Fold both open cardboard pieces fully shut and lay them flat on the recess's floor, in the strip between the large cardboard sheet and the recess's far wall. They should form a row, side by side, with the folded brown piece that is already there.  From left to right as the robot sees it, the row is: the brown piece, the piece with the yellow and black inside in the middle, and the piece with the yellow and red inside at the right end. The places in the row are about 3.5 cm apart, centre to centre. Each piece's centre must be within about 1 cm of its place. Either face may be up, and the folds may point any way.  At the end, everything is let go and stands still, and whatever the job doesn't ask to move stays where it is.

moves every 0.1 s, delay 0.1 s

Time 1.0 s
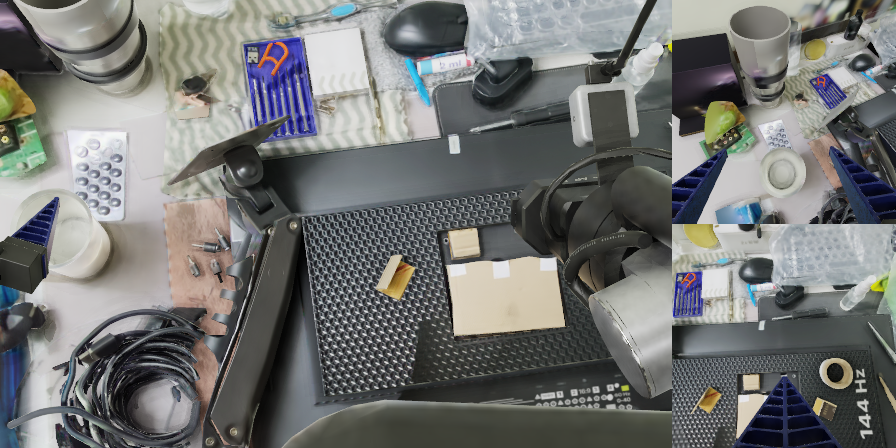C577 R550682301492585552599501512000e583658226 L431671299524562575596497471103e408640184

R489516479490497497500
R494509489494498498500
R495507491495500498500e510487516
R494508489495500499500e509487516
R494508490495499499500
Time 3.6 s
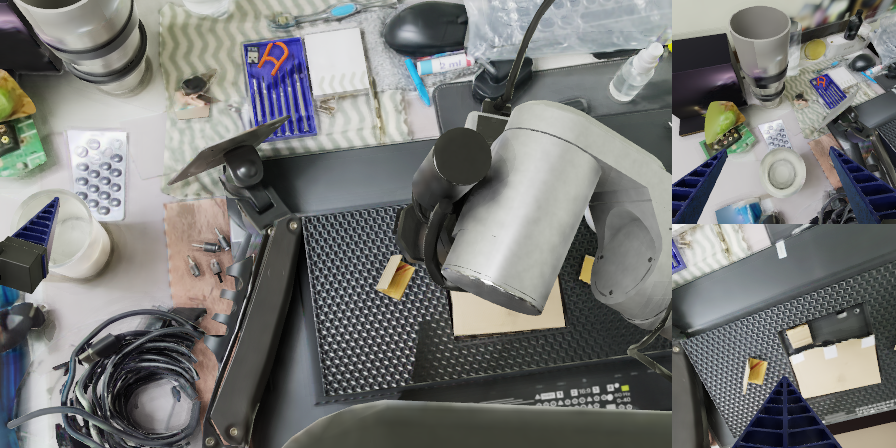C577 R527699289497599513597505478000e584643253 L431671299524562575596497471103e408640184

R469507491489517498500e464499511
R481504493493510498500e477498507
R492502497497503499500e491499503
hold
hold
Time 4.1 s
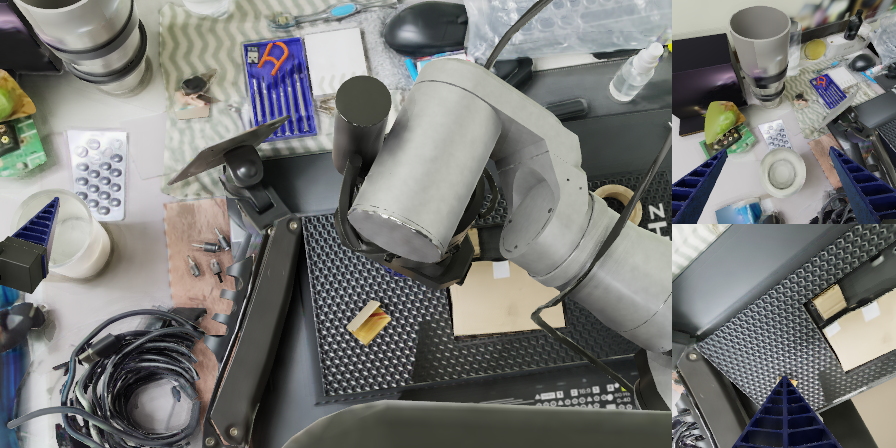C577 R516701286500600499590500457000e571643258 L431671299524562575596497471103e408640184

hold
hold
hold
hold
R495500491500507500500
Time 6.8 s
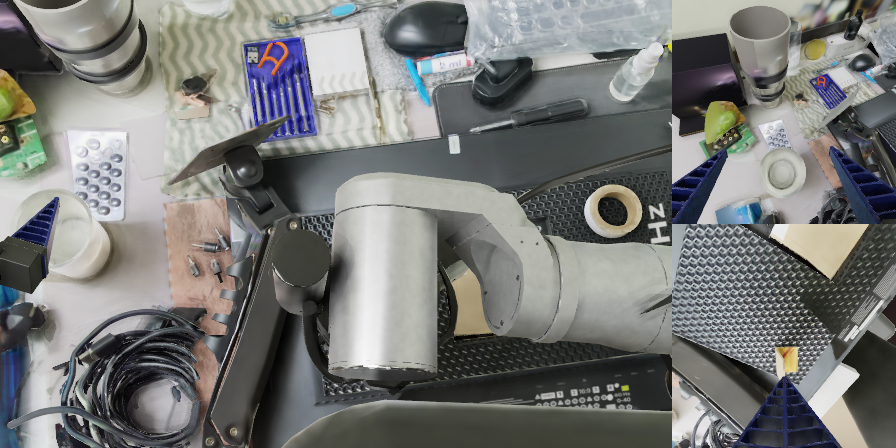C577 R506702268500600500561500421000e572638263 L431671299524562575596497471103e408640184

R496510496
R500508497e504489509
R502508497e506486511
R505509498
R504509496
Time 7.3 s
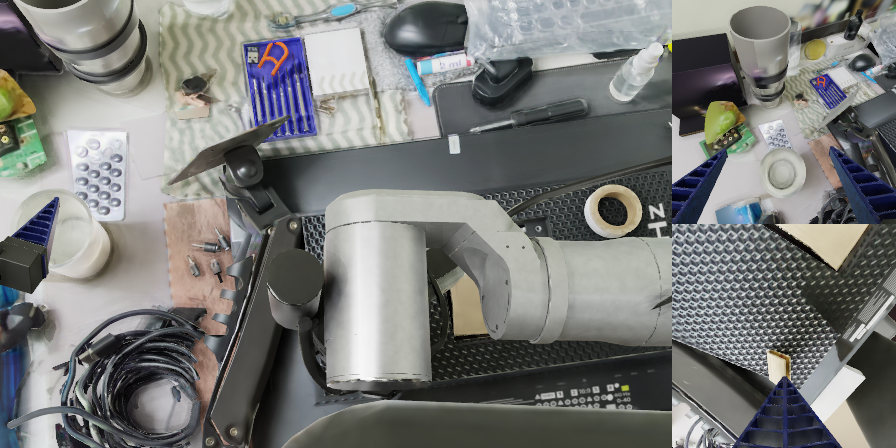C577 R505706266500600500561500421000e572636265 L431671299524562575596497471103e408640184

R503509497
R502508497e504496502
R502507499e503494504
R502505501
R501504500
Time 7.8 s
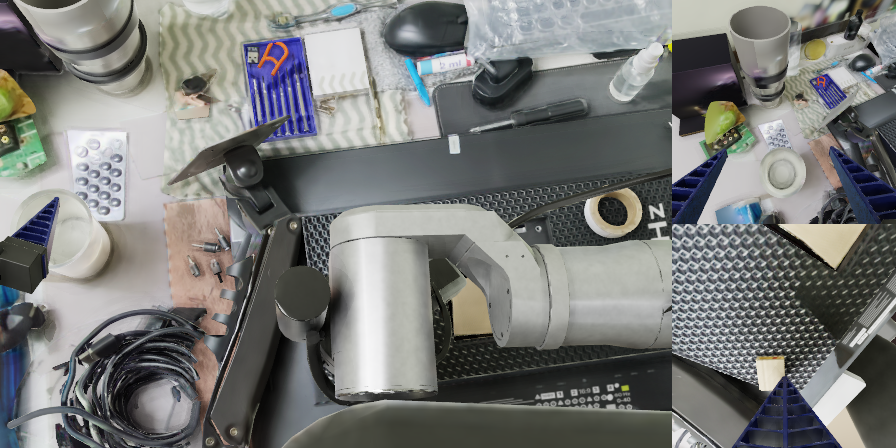C577 R506710265500600500561500421000e573635265 L431671299524562575596497471103e408640184

R501504500
R501504500
R500499502
R499494503
R499495503e500492506
R498498501e500494504
hold
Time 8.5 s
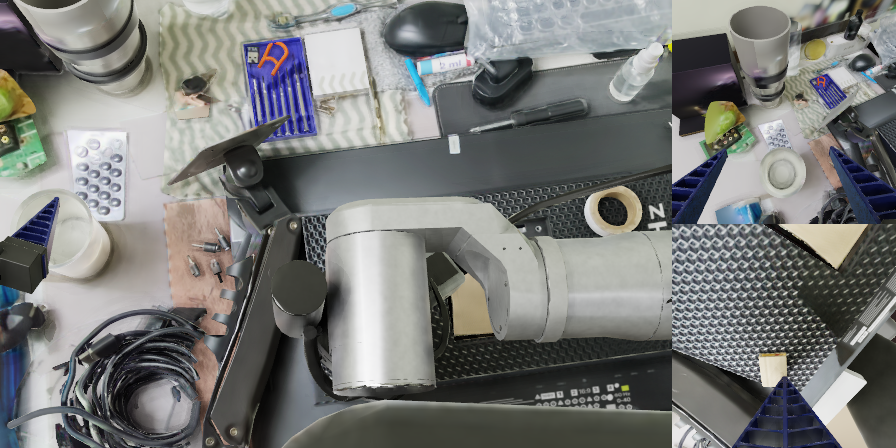C577 R505708266500600500561500421000e573634266 L431671299524562575596497471103e408640184

hold
hold
R498500504500500500536
R496501507500499500536
R494500507500498501527
R495500504500499501508
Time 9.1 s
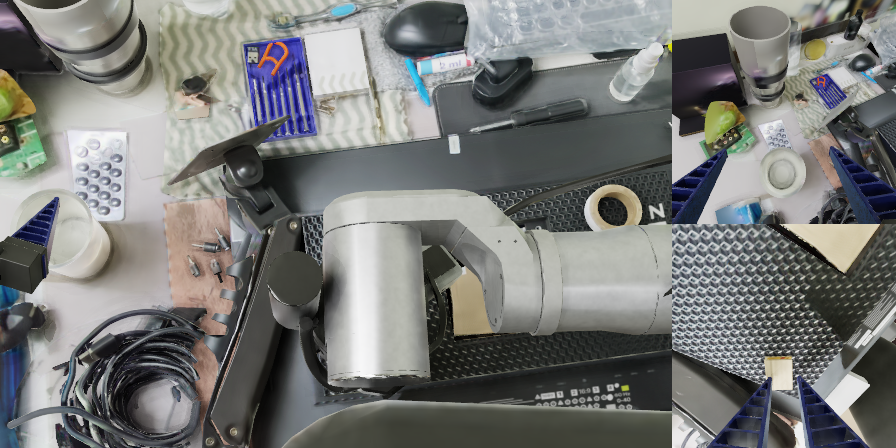C577 R505709267500600500562500421030e572633267 L431671299524562575596497471103e408640184

R497502501
R498504500
R499505500
R499506499
R499505499
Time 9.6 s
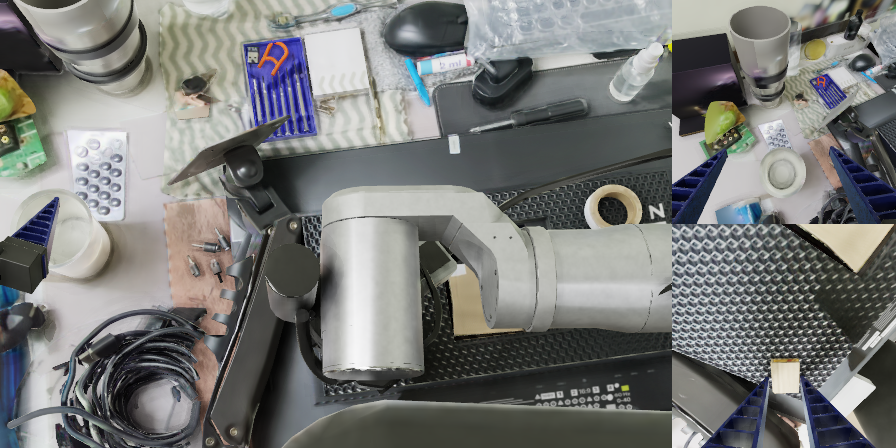C577 R504710268500600500562500421033e571633267 L431671299524562575596497471103e408640184

R500503499
hold
hold
hold
R499500500500500500485
R499500500500500500485
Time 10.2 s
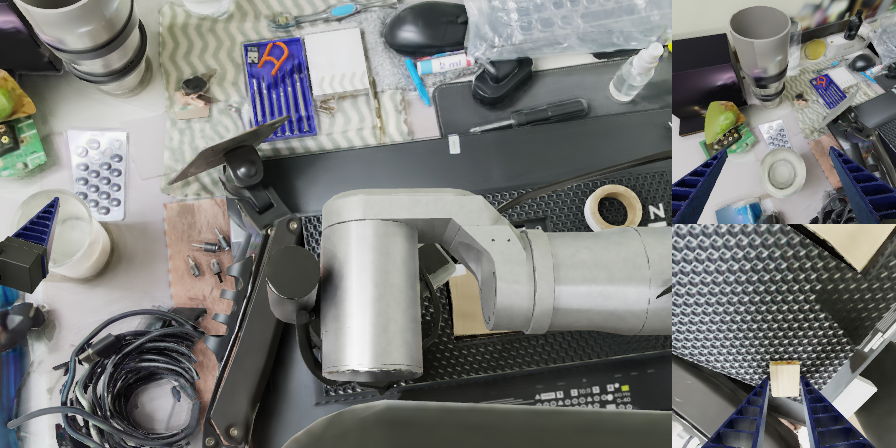C577 R504711268500600500562500422032e571634266 L431671299524562575596497471103e408640184

R500500500500500500490
R500500500500500500494
R500500500500500500494
R500500500500500500494
R504496503500492500504
R508492505500485500500
R517490511500483500500
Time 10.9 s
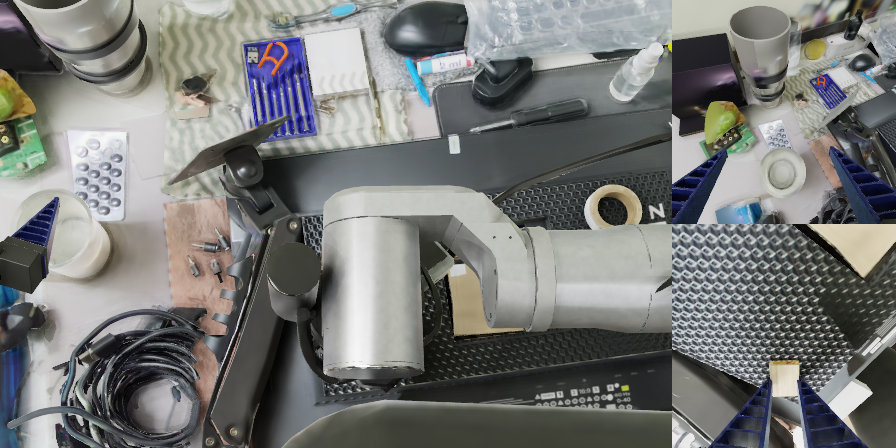C577 R505711269500600499568500427026e573633267 L431671299524562575596497471103e408640184

R523491515500483500500
R528493519501485500500
R529494519500486500500
R523495514500490500500
R523496516500491500500
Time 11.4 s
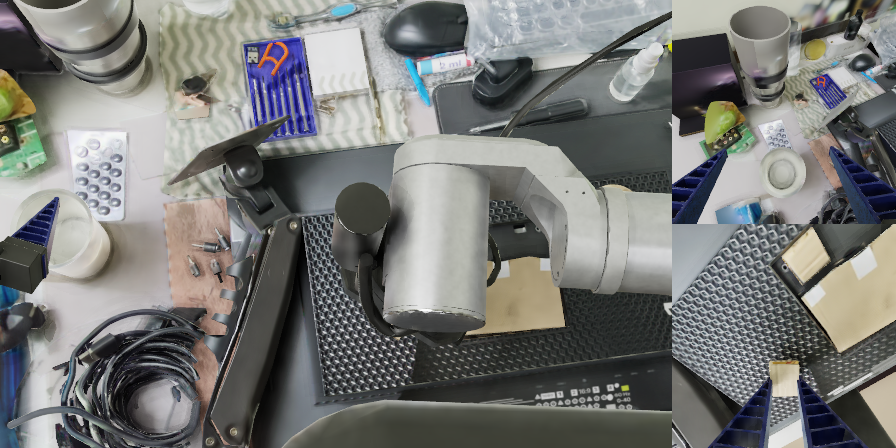C577 R518708276500600500586500449026e582626268 L431671299524562575596497471103e408640184

R527497517500488500500
R528497519501490500500
R527498517500490500500
R529498519500489500500
R528498519500490500500
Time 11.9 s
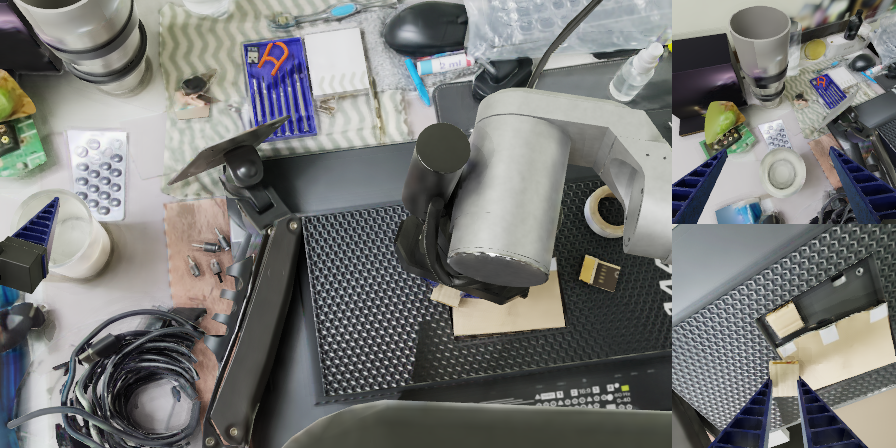C577 R531707284500600500595500469026e591621267 L431671299524562575596497471103e408640184

R527499518500489500500
R525500517500489500500
R523500515500491500500
R513499508500496500500
R510500507500495500500
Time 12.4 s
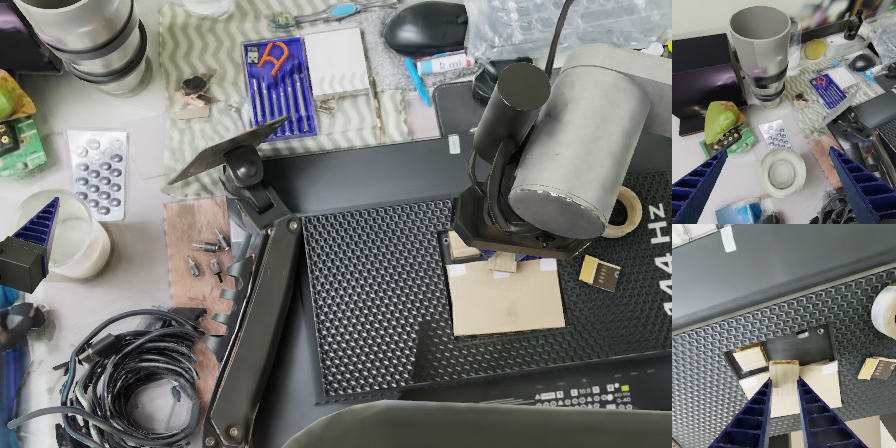C577 R544707292500600500599500488026e598617265 L431671299524562575596497471103e408640184

R510500507500492500500
R512500508500494499500
R509500506500495500500
R508500505500496500500e503502497
R506500503500497500500
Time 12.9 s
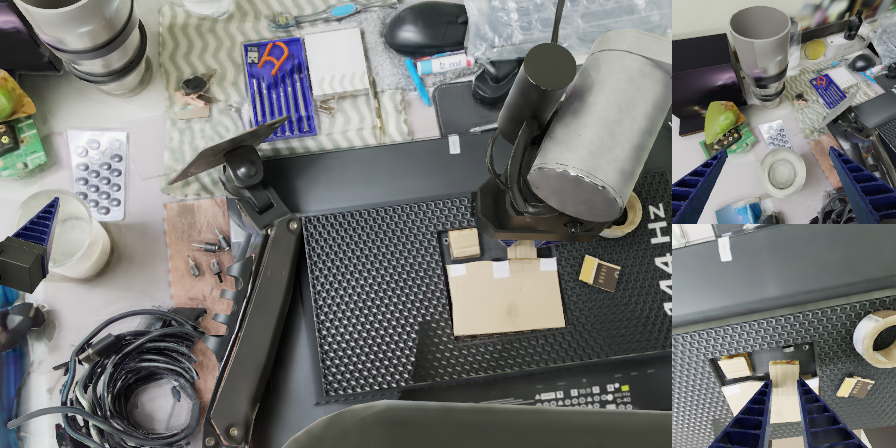C577 R549708295500600500600500500026e599616265 L431671299524562575596497471103e408640184

R504500502500496500500
R504501503500493500500
R505501503500493500500
R505501503500493500500
R504501503500494500500
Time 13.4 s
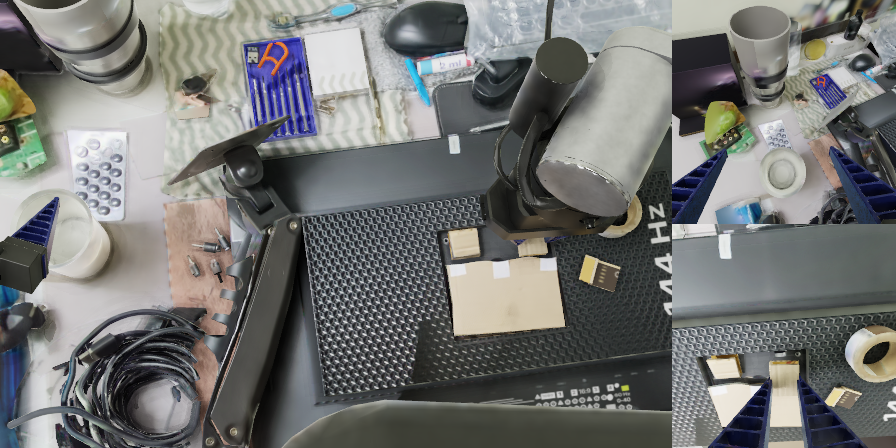C577 R551708296500600500599500511026e600616264 L431671299524562575596497471103e408640184

R502500501
hold
hold
hold
R500503500
R500506500
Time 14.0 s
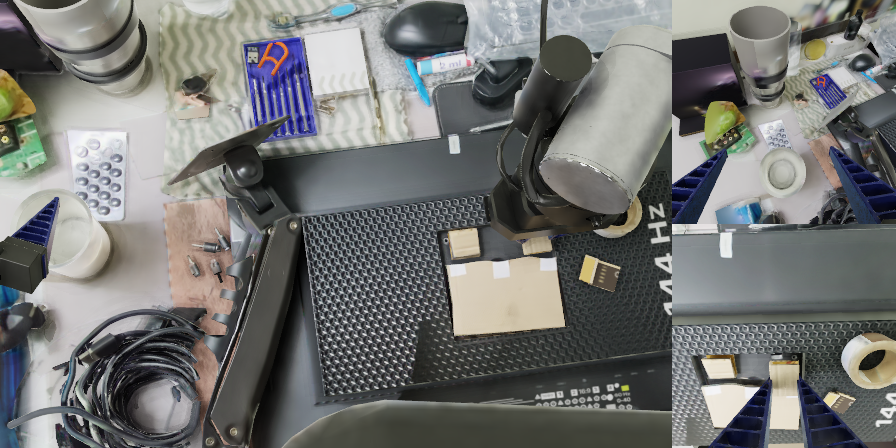C577 R552709296500600500599500514026e600616264 L431671299524562575596497471103e408640184

R500506500
R500504500
R500503500
R500503499
R500502498
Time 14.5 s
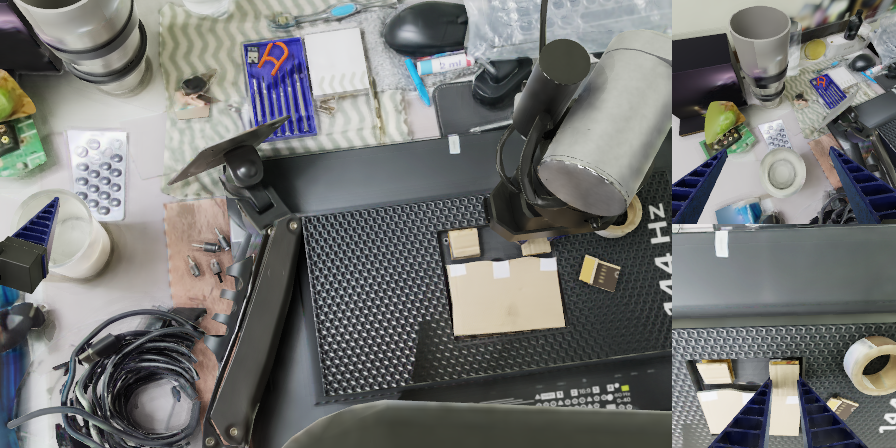C577 R552711297500600500599500514026e599617264 L431671299524562575596497471103e408640184

R500504498
R499505499
R499506500
R499505501
R500503500
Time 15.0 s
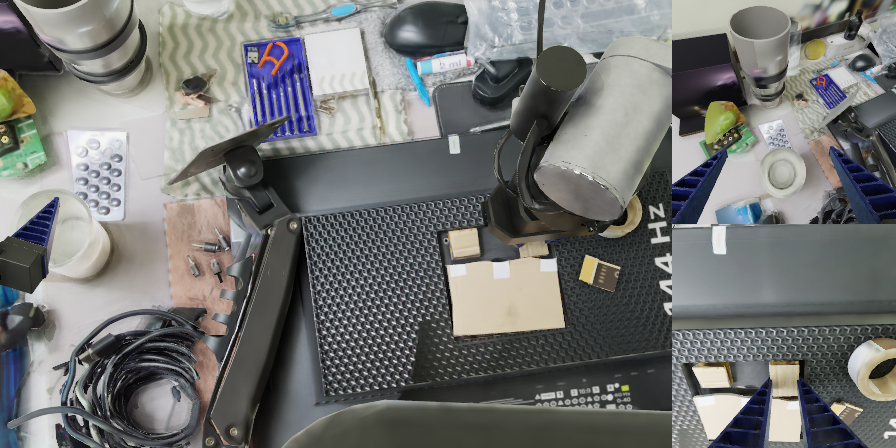C577 R552713296500600500599500514026e599618264 L431671299524562575596497471103e408640184

hold
hold
hold
R500500500500500500514
hold
R500493500
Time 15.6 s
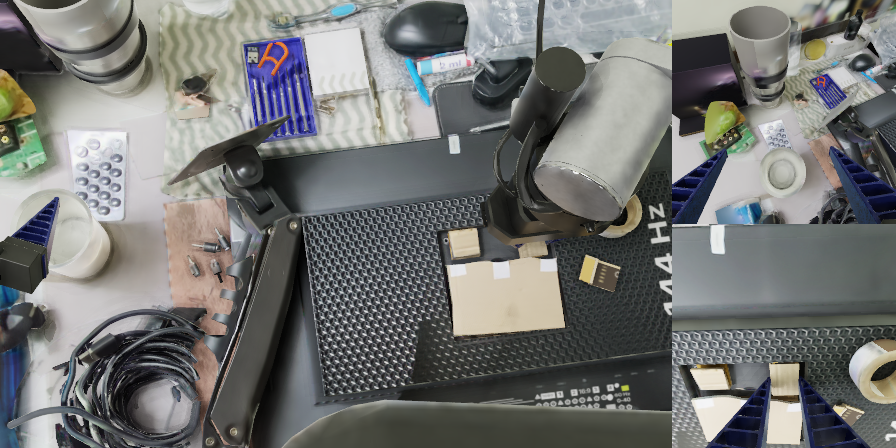C577 R552713296500600500599500514032e599618264 L431671299524562575596497471103e408640184

R503487501500500499494
R504487500500492499493
R503490499500484500495
R505492496500482501500
R509493495500482500500
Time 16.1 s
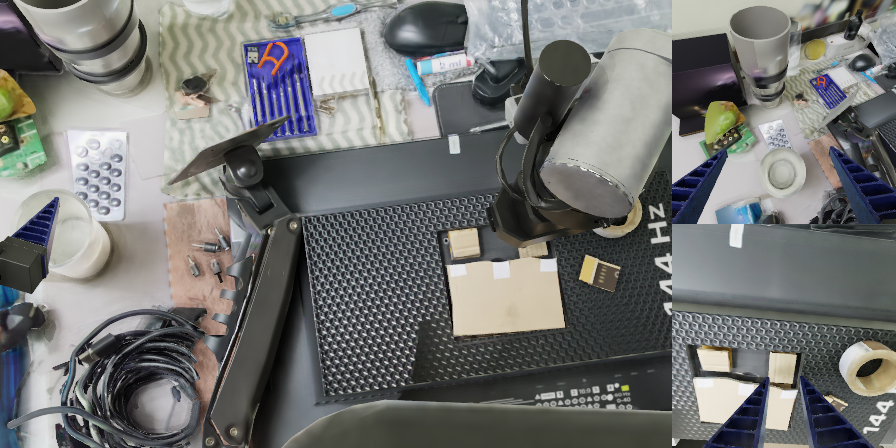C577 R553709296500600500596500530032e601615264 L431671299524562575596497471103e408640184

R512494493500482500500
R513493492500482500500
R515494491500482500500
R516495491499482501500
R518497491499482500500
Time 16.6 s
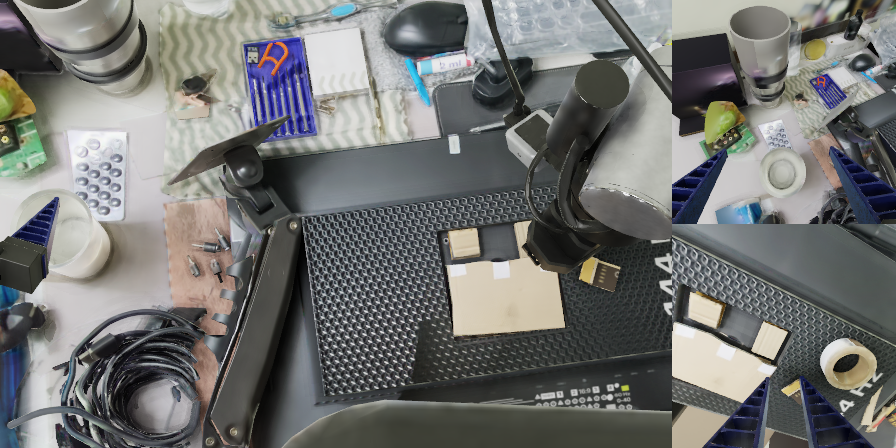C577 R561706292500600500580499560032e606611261 L431671299524562575596497471103e408640184

R517497490500483500500
R509498493500489500500
R507499495500490500500
R508499495500488501500
R510499495500489500500
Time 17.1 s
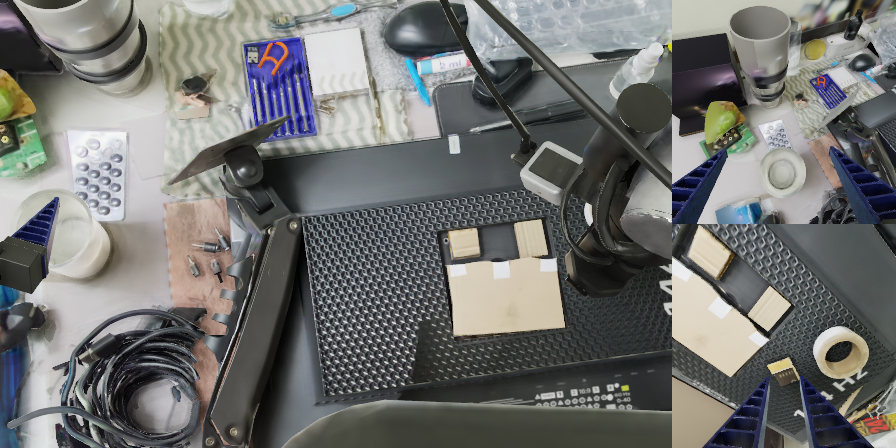C577 R567705289500600500562500579032e611608257 L431671299524562575596497471103e408640184

R508500495500490500500
R505500496500490500500
R505501496500491500500
R504501497500491501500
R504502497500488500500
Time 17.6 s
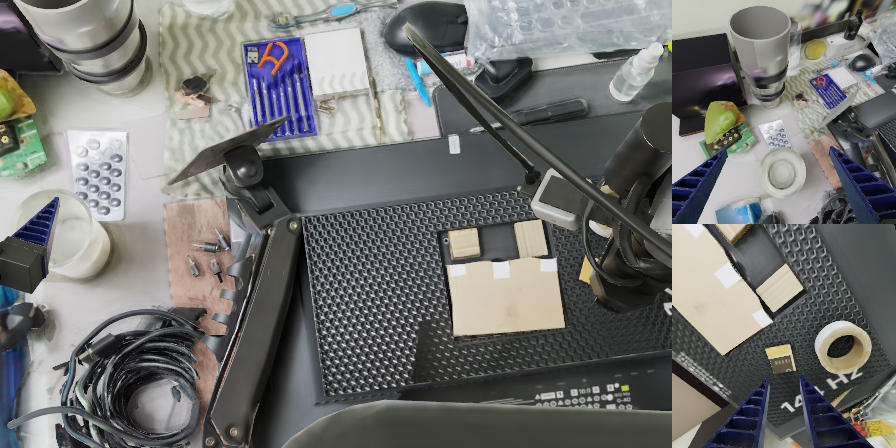C577 R571705287500600500546499589032e614606255 L431671299524562575596497471103e408640184

R504502497500485500500
R501502498499489500500
R501501499500497500500
hold
hold
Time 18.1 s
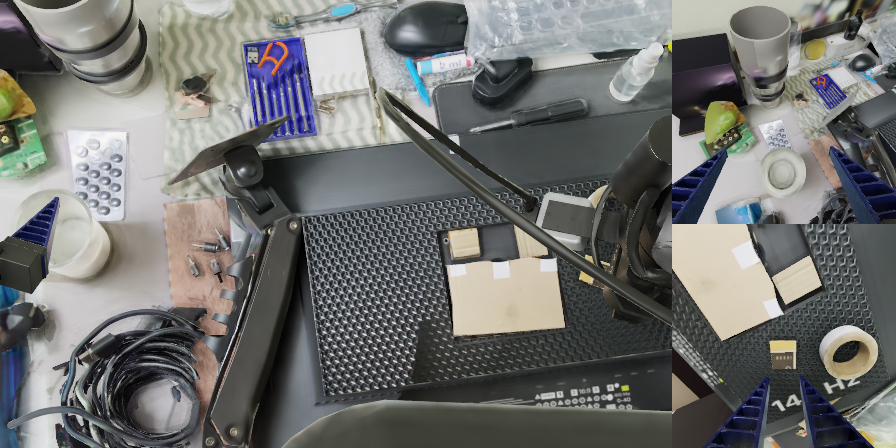C577 R572706286501600500531500595032e615605254 L431671299524562575596497471103e408640184

hold
hold
R500505500500500500504
R500509500
R500511499
R500509499
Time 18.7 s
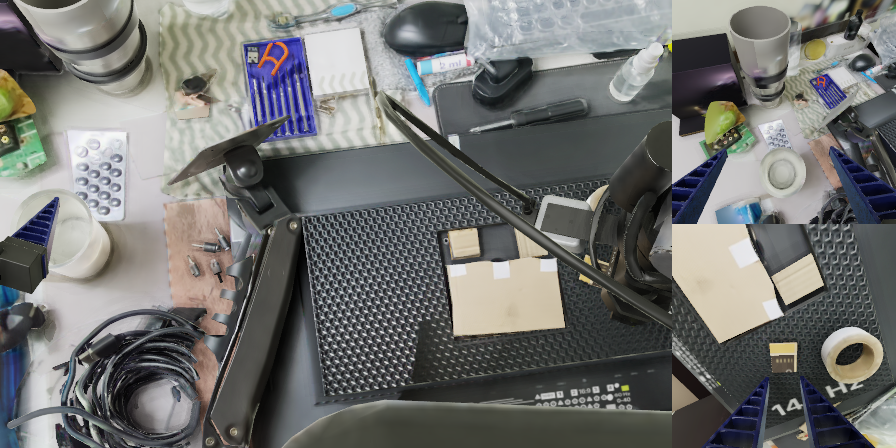C577 R572708286501600500531499595033e615606254 L431671299524562575596497471103e408640184

R500507499
R500505500
R500505501
R500505501
R499504500
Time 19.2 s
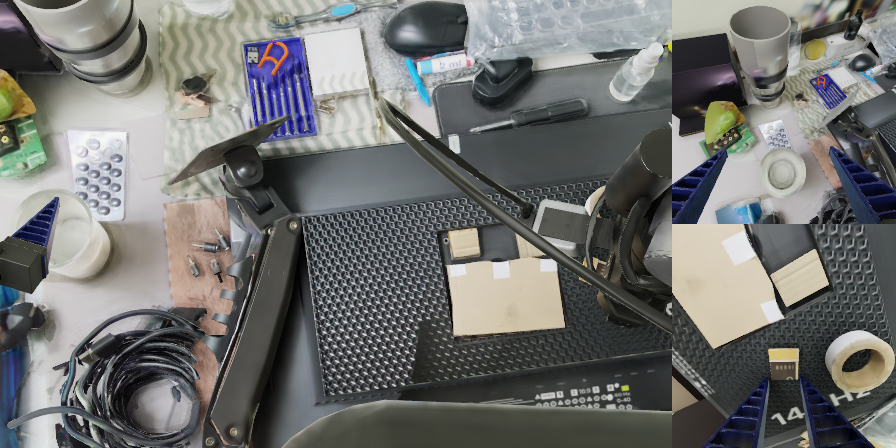C577 R573711286501600500531499595033e614608254 L431671299524562575596497471103e408640184

R499503500
R499504500
R499505499
R499505499
R499505499
R499505499
R499505499
R499505499
R499505499
R499505499
R499505499
R499505499
R499505499
R499505499
R499505499
R499505499
R499505499500499501483
R499505499500499501483
R500500500500500500488
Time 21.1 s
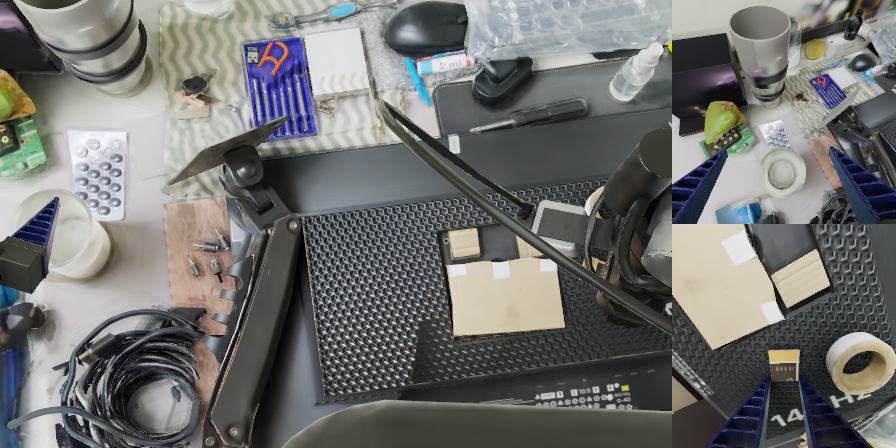C577 R573711286501600500531500595028e614608254 L431671299524562575596497471103e408640184

R500500500500500500493
R500499499500500500493
R500499499500500500493
hold
hold
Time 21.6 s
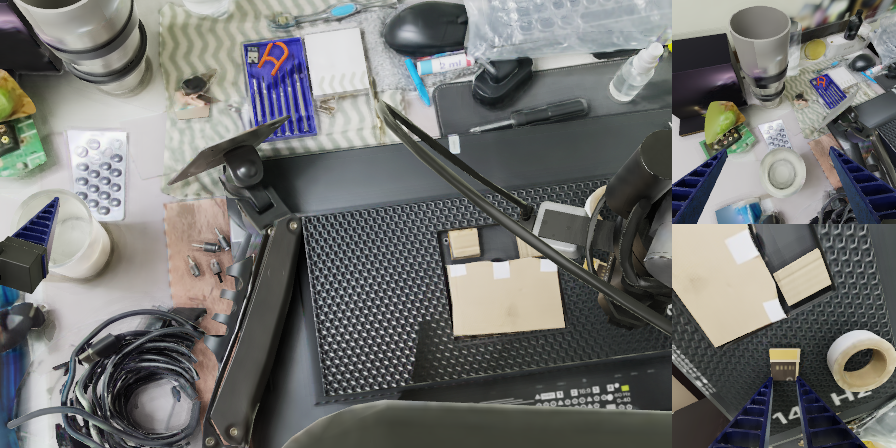C577 R573711285501600500531500595026e614608254 L431671299524562575596497471103e408640184

R497495501498507499490
R493490502497513497490
R487490506497515497490
R485493505497516497490
R483494506497516497490
R481495507497516497490
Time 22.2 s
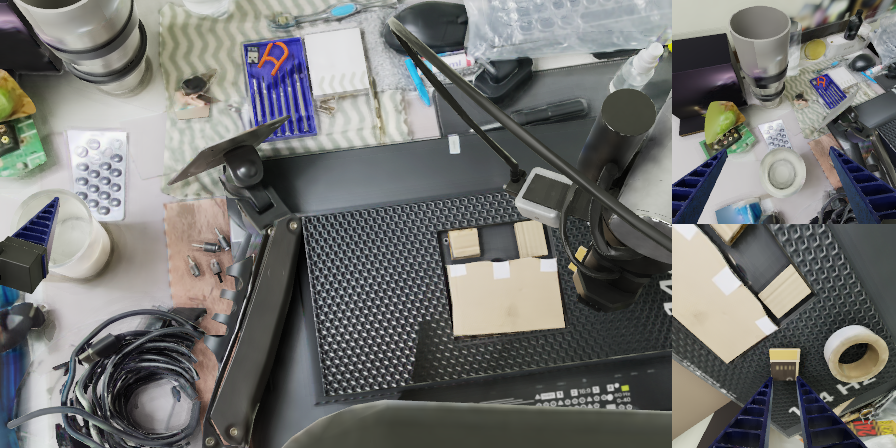C577 R568707286505600493553503584026e609609259 L431671299524562575596497471103e408640184

R480496508497516497490
R478497507496516497490
R477498507496517497490
R477499508497517497490
R478499508497517497490
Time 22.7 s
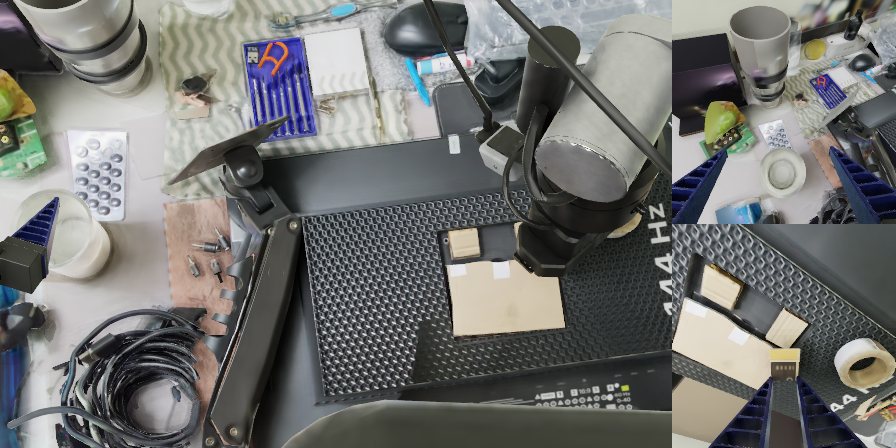C577 R557706289507599484577504564026e597613267 L431671299524562575596497471103e408640184

R479500507497516497490
R488500505498509498490
R490500503498509499490
R489501503498511498490
R487501503498510498490
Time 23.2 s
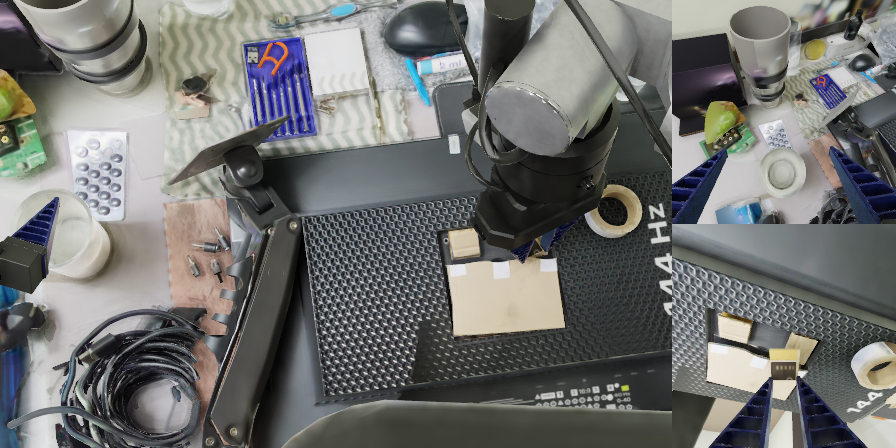C577 R550706292507597478589503545026e588616271 L431671299524562575596497471103e408640184

R493500502499505499490
R495500502499506499490
R494501502498508499490
R493501502498508499490
R494501502498508499490
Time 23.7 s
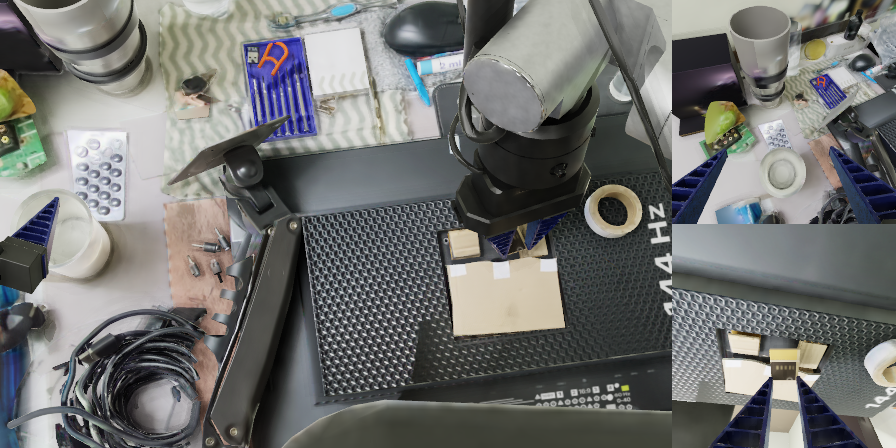C577 R546706293506596474595502532026e583617272 L431671299524562575596497471103e408640184

R495501501499505499490
R496502501498508498490
R495503501497513498490
R497502502498510498490
R499500501499504499490
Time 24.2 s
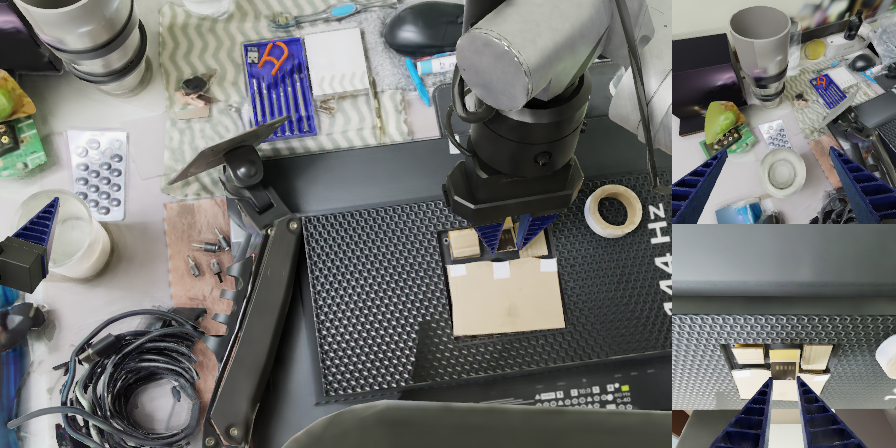C577 R544708293505595470599500516026e579618273 L431671299524562575596497471103e408640184

hold
hold
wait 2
R499504500
R500508501
R500509501
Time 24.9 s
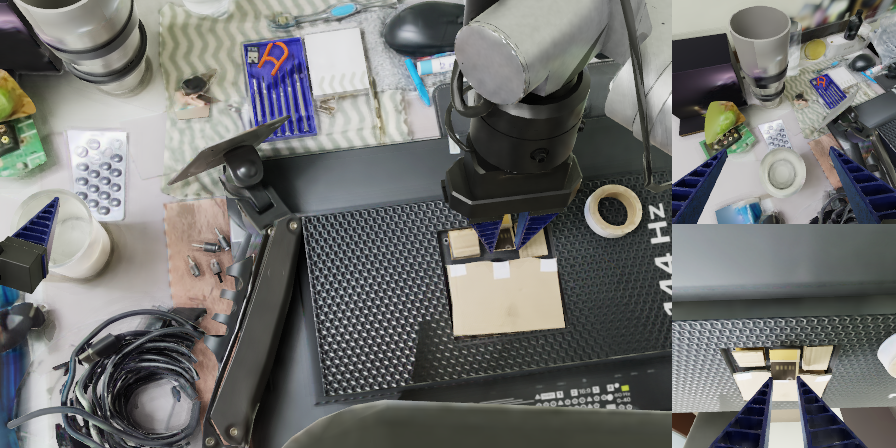C577 R544708294505595469599500514026e578619273 L431671299524562575596497471103e408640184

R501508500
R501507501
R501506501
R500504502
R500503503
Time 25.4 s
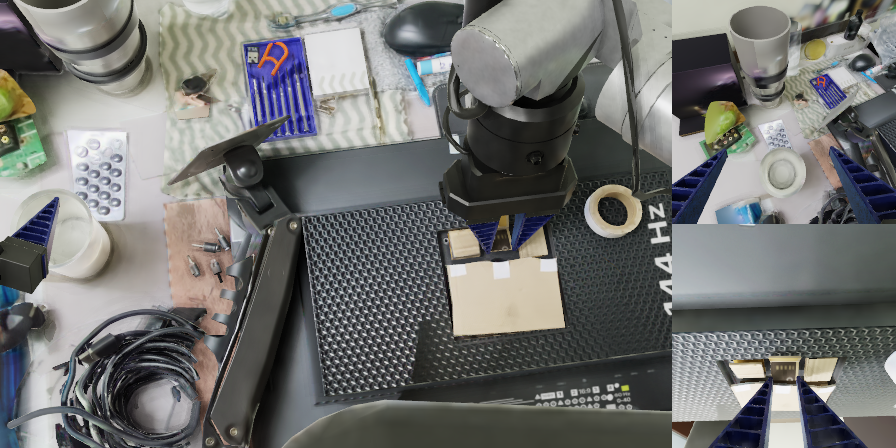C577 R544711294504595469599500514026e576620273 L431671299524562575596497471103e408640184

R500502504
R501501505
R501500501
R501499498
R501500498
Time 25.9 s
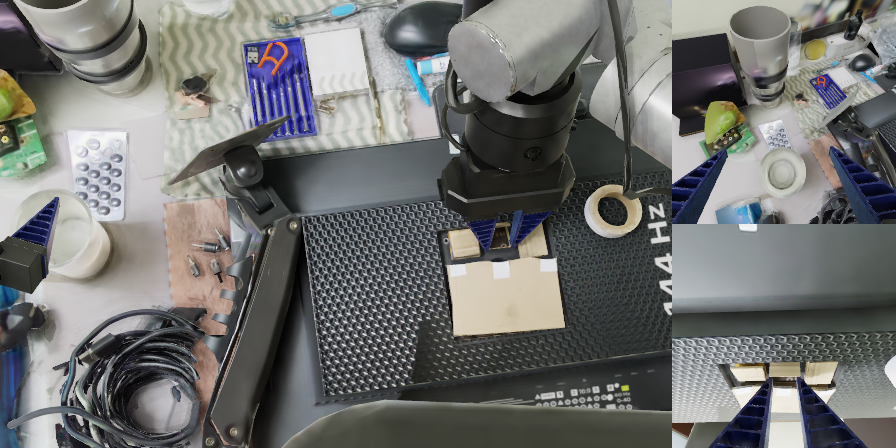C577 R543711295505595469599500514026e574621273 L431671299524562575596497471103e408640184

hold
hold
hold
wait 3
R501499500500500500514
R501499500500500500505
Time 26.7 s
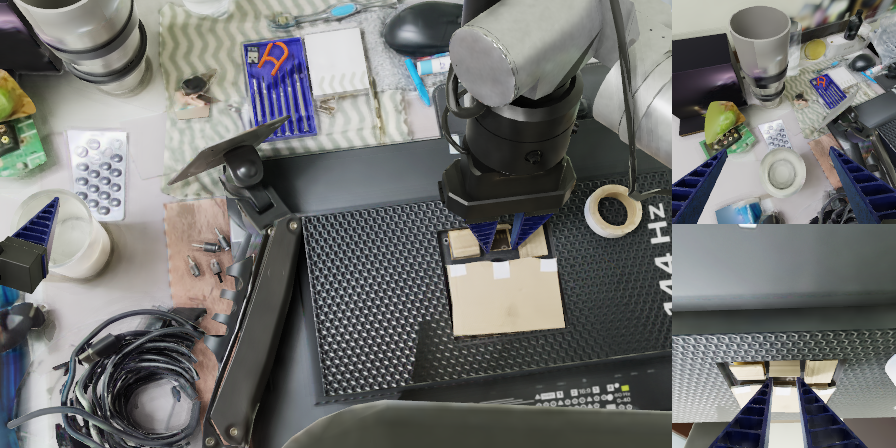C577 R544711294505595469599500514026e576620273 L431671299524562575596497471103e408640184

R500493500
R500486500
R499488504506500502500
R498494506512499503500
R498498502508499502500
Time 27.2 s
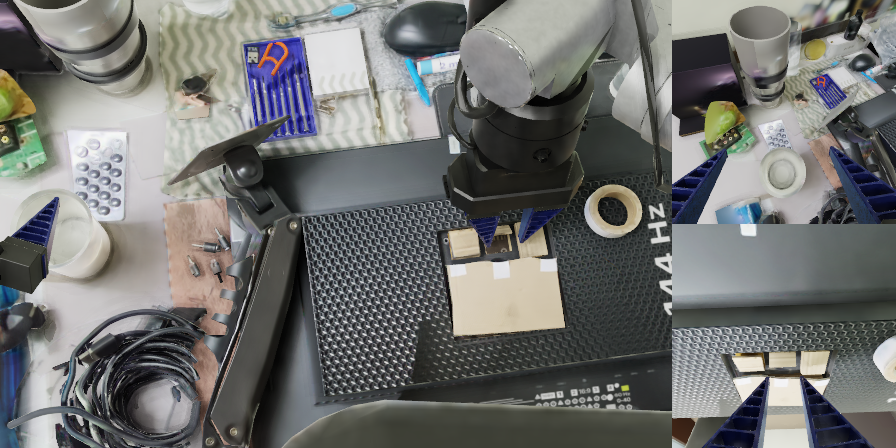C577 R544708296504597475599500513032e580618273 L431671299524562575596497471103e408640184

R497498501507499502500
R498498505510500502500
R499497503508499501500
R498498502508499501500
R499498504511500502500
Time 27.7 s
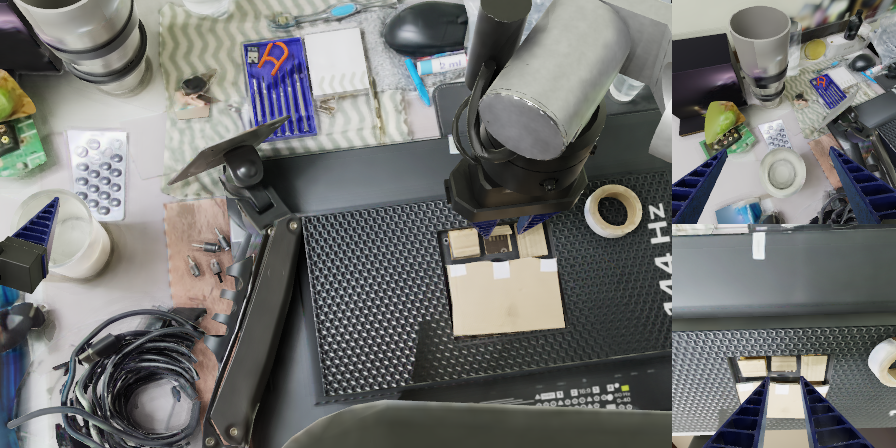C577 R543707298502600491599500514032e589616270 L431671299524562575596497471103e408640184

R499498501508499502500
R499499499503499501500
hold
hold
hold
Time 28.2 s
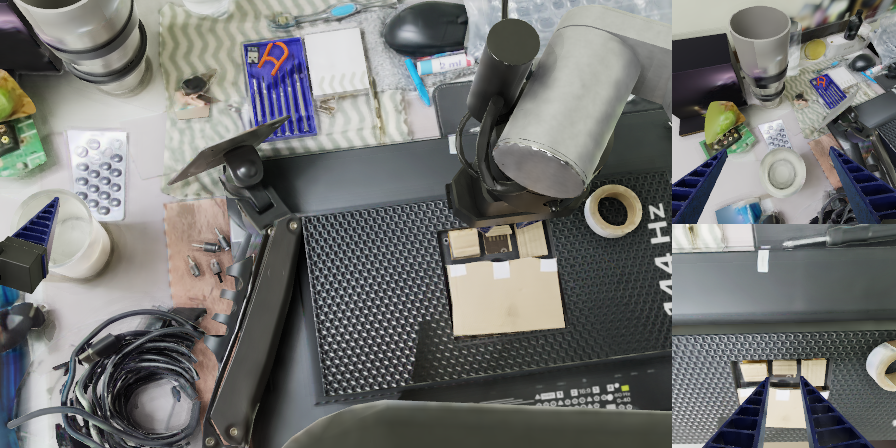C577 R543706299500600500599500514032e593615269 L431671299524562575596497471103e408640184

hold
R500503498500501500468
R500507495500502500468
R500507496500502500481
R500506498
R500504499
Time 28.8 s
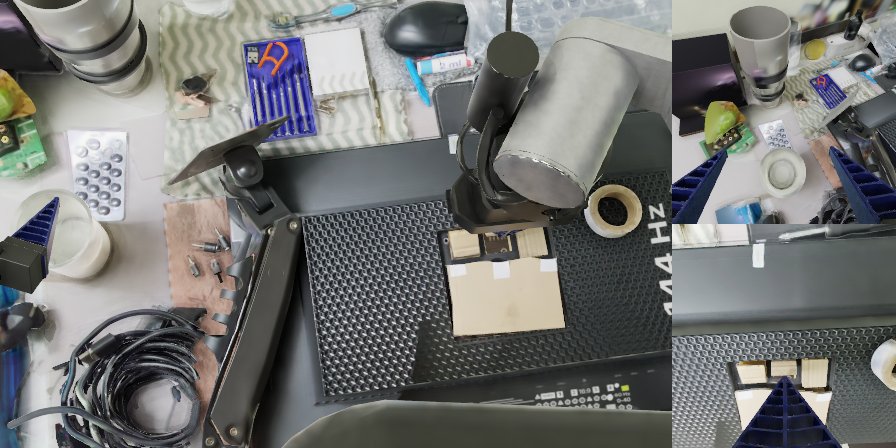C577 R543708298500600500599500512000e594616268 L431671299524562575596497471103e408640184

R500503498
R499503499
R499504500
R499505499
R500505499
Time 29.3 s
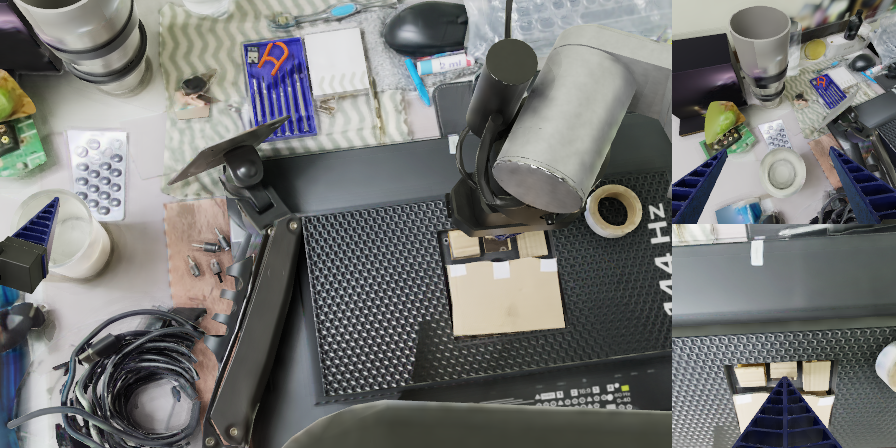C577 R543710297500600500599500512000e593617268 L431671299524562575596497471103e408640184

R499504499
R499503500
R499503500
R500503500
R500493500
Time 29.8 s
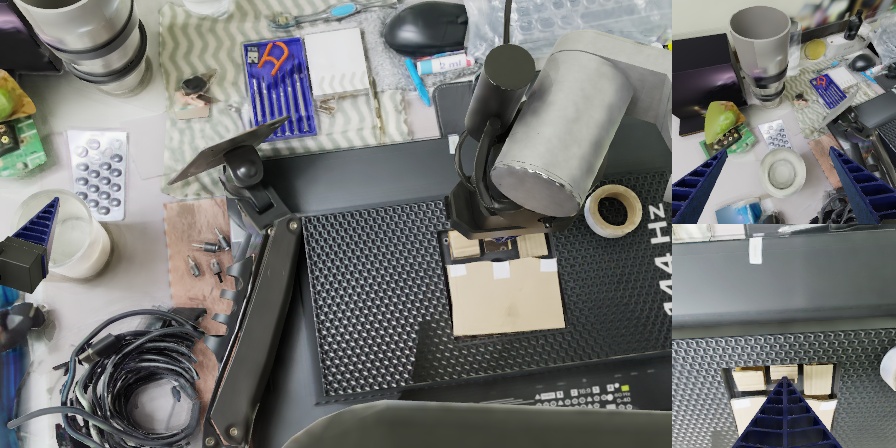C577 R543712297500600500599500512000e593618268 L431671299524562575596497471103e408640184

R500484500
R499487501
R498495501
hold
hold
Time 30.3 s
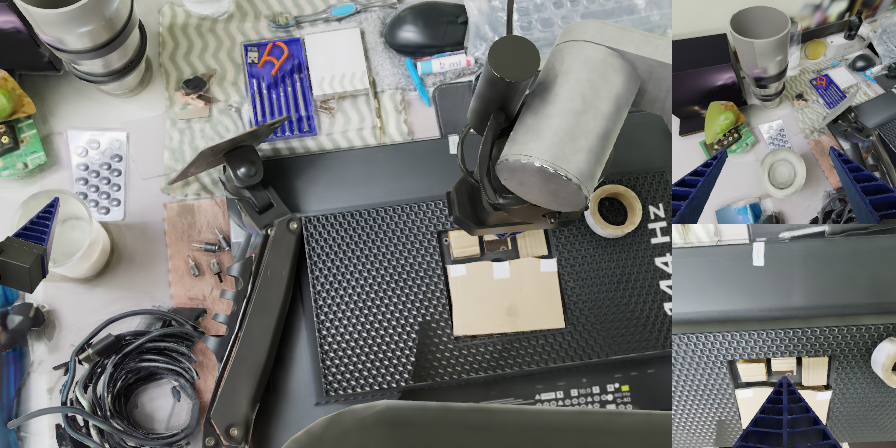C577 R543708297500600500599500512000e595615268 L431671299524562575596497471103e408640184

R500483498503499500540
R500466497506498501540
R499457497508497502540
R500458494509498502540
R500475496506498501531
R499492499502498500516
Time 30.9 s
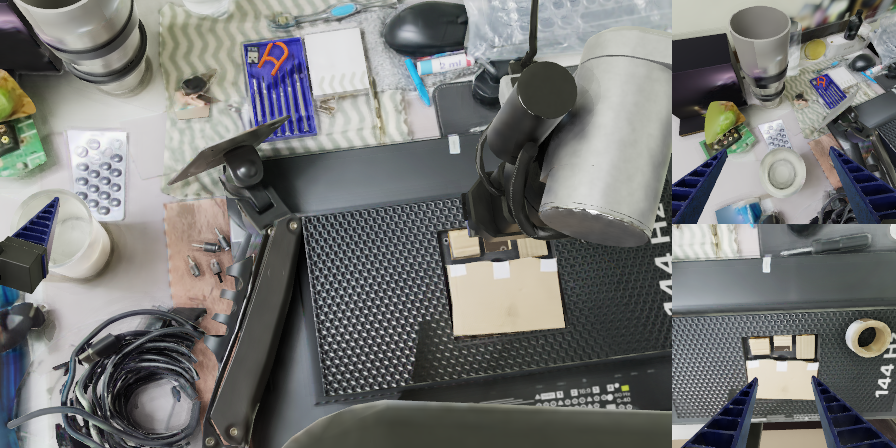C577 R544692295498599511599500514061e602608266 L431671299524562575596497471103e408640184

R499500500500500500505
hold
hold
hold
hold
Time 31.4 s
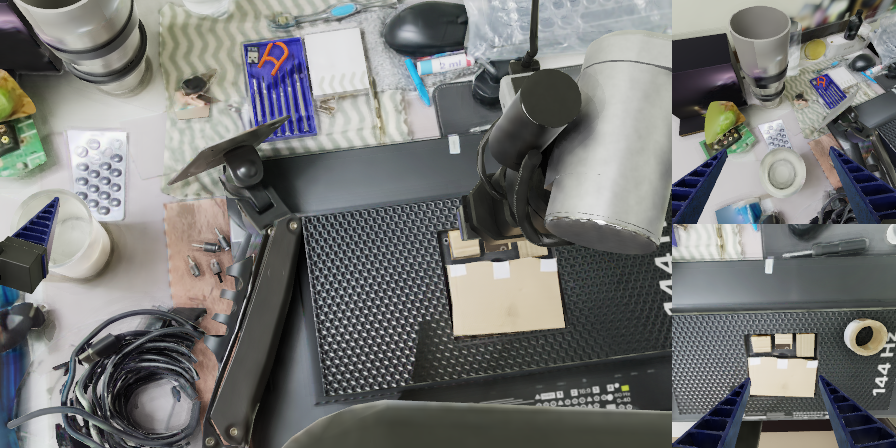C577 R544691294498599512599500514070e602607265 L431671299524562575596497471103e408640184

hold
hold
hold
hold
hold
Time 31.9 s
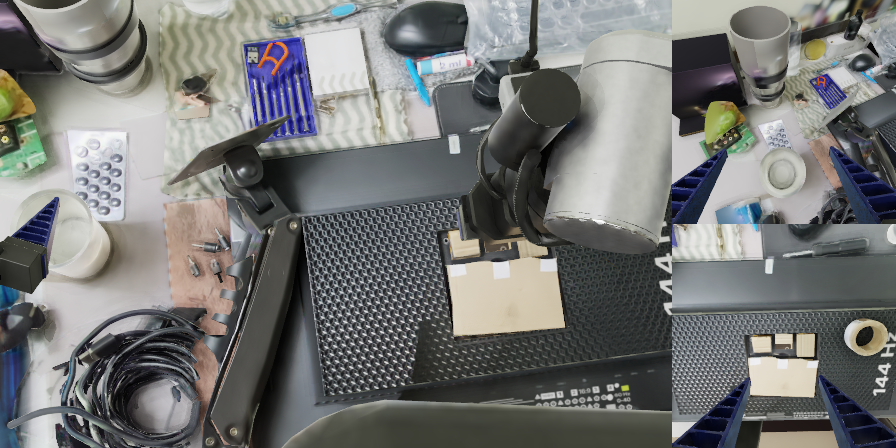C577 R544691294498599512599500514070e602607266 L431671299524562575596497471103e408640184

hold
hold
hold
hold
hold
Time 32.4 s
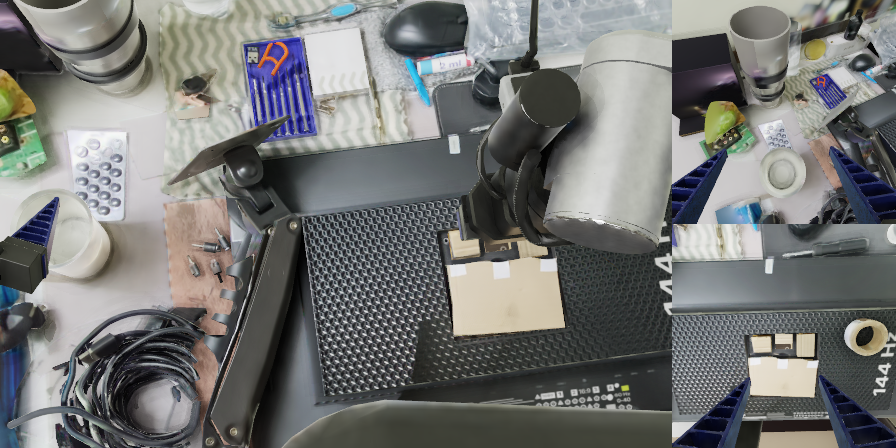C577 R544691294498599512599500514070e602607266 L431671299524562575596497471103e408640184

done
